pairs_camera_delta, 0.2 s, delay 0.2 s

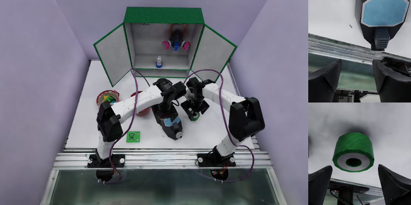R 256 78 864, 2 52 86, 87 -44 25, 81. L 63 97 745, 1 49 87, 94 -31 16, 57. Camera 850, 0 -49 -87

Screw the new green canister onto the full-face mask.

R: position x=-4 y=+5 z=+18 rotation rx=+1.6 ry=-0.9 rz=+0.5 grip=+1 | L: rotation rx=+0.1 ry=+0.1 rz=+0.0 grip=+1
